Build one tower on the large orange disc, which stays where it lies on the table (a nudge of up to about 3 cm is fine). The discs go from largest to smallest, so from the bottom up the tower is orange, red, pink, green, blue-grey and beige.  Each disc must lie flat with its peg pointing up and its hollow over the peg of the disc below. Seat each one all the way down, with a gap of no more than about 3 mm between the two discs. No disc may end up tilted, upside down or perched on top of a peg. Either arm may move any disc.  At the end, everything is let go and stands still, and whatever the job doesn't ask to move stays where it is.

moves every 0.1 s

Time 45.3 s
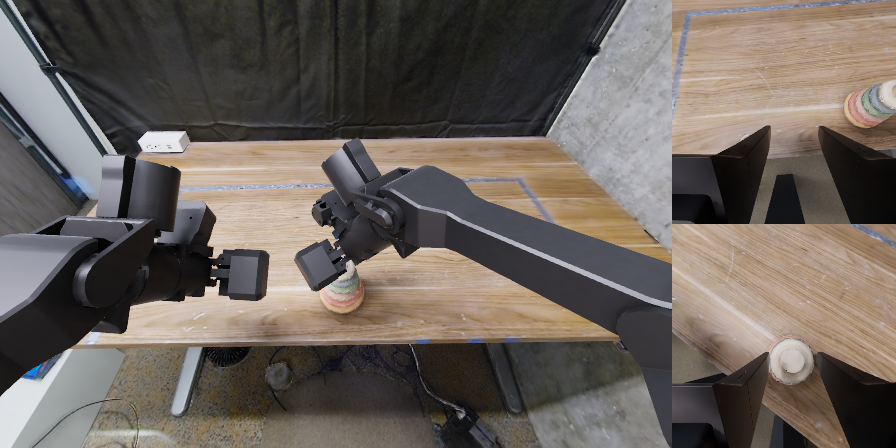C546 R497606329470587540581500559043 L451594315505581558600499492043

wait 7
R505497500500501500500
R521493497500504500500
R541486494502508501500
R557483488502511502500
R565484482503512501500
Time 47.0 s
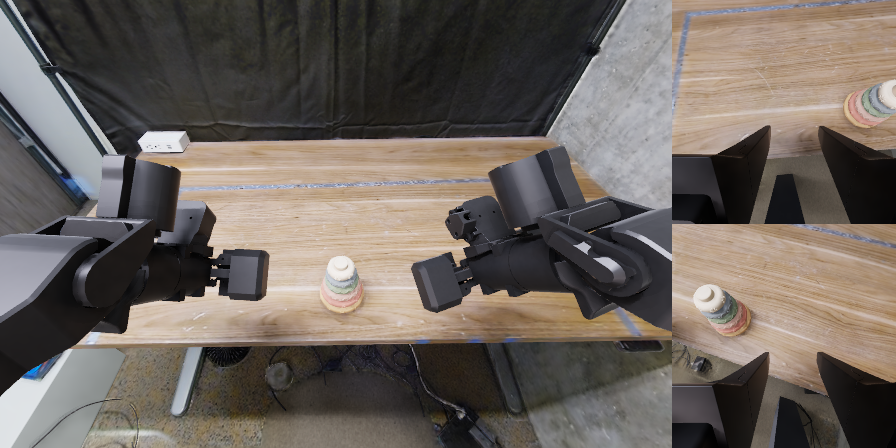C546 R541596314482582554595500532043 L451594315505581558600499492043

R509502493
hold
hold
hold
hold
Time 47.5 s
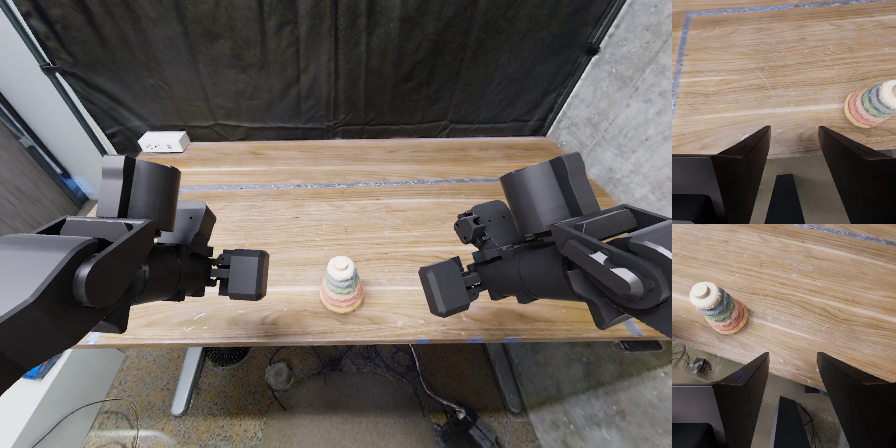C546 R542596313482582554595500531043 L451594315505581558600499492043

hold
hold
hold
hold
hold
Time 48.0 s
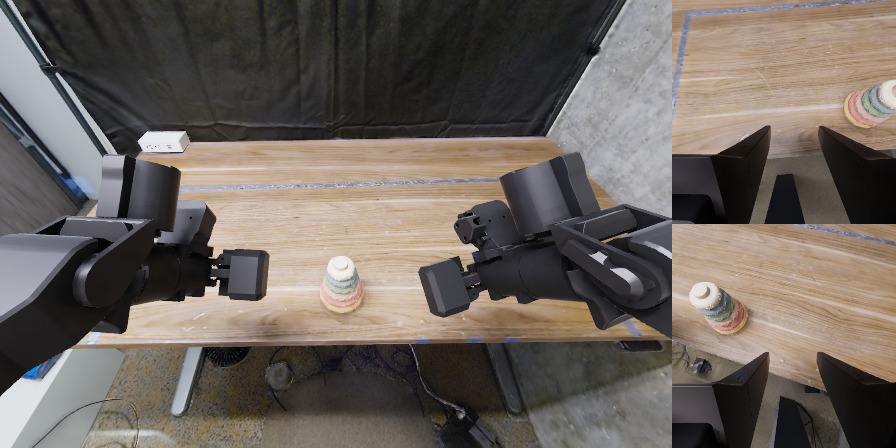C546 R542596313482582554595501531043 L451594315505581558600499492043

hold
hold
hold
hold
hold
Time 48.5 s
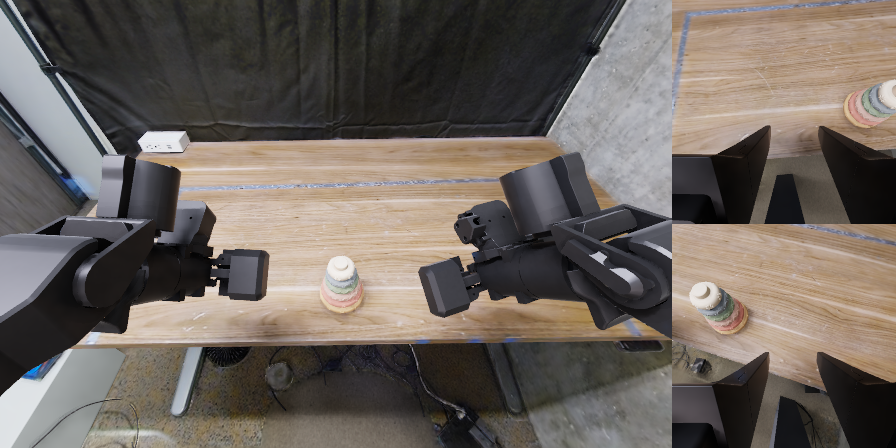C546 R542596313482582554595501531043 L451594315505581558600499492043

done
